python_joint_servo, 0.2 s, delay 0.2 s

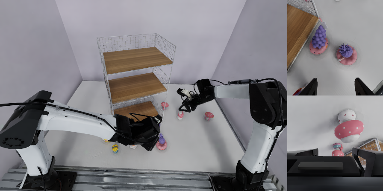R joints 12 110 71 -23 -28 -38, 418 -231 82, 31 54 -78, -84 54 3, 64. L joints -77 104 71 -23 -21 -30, 170 -24 117, 48 -41 -78, -66 -75 -1, 55. Camera -162 16 672, 75 0 -66, 3 -100 2
right.servo_j([0.203, 1.917, 1.247, -0.404, -0.482, -0.656])
right.gripper.move(0.064)
left.servo_j([-1.338, 1.814, 1.245, -0.407, -0.367, -0.517])
left.gripper.move(0.055)

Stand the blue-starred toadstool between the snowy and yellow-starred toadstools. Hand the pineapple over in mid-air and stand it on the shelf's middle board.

right.servo_j([0.282, 1.988, 1.306, -0.270, -0.488, -0.579])
right.gripper.move(0.065)
left.servo_j([-1.390, 1.909, 1.375, -0.455, -0.520, -0.691])
left.gripper.move(0.056)
